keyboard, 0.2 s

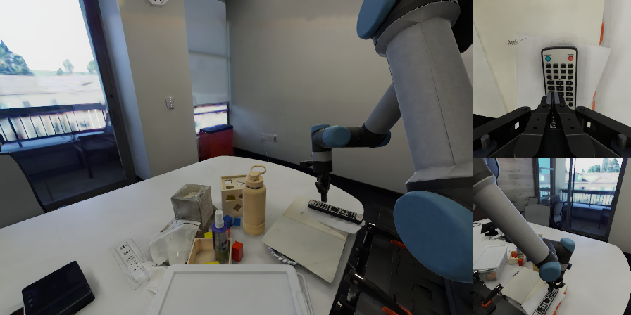R 360 454 686, 6 95 -32, 66 20 73, 1. Camera 563, -1 36 93, 100 2 0

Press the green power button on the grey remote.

> a12 r1 w2 k1 l2 x1
